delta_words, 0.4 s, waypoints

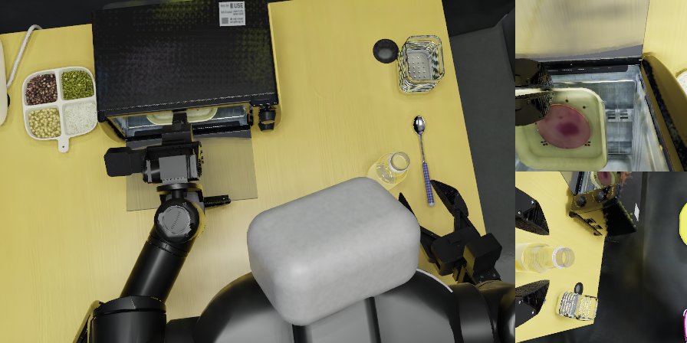R 295 1127 169, -34 42 84, 93 0 37, 59. L -157 1256 332, -6 82 56, -8 -57 82, 3. Camera 1339, 0 98 18, 100 0 0

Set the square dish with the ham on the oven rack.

R right 0 tipaway 0 open 1 L right 2 down 4 away 5 tipaway 0 close 3
